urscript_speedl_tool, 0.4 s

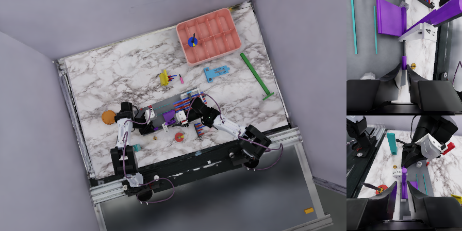R -4 1344 32, -90 25 -36, -38 -3 92, 28. L -113 1429 4, 80 60 -6, 32 -50 -80, 12. Camera 1462, 0 100 5, 100 0 0

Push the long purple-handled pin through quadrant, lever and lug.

speedl(in_tool([0.000, 0.000, 0.000, 0.00, 0.00, 0.00]), a=5) # right
rq_move(175) # right
speedl(in_tool([0.046, 0.004, 0.046, 0.00, 0.01, 0.01]), a=5) # left
rq_move(255) # left
